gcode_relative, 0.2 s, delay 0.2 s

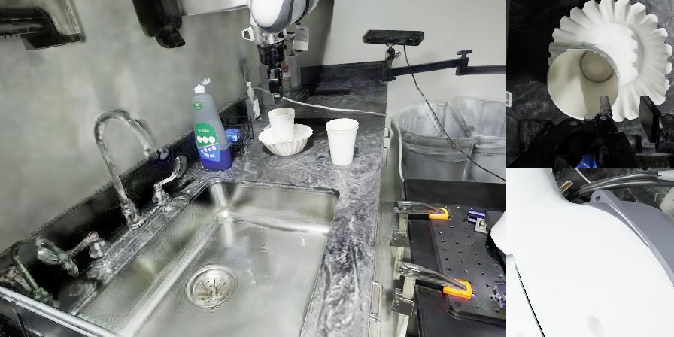R 553 -308 191, 3 -22 -97, -17 96 -23, 30. Camera 280 523 412, 38 -80 -46, -92 -36 -14

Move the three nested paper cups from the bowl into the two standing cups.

G91 G1 X0.5 Y-2.3 Z-23.2
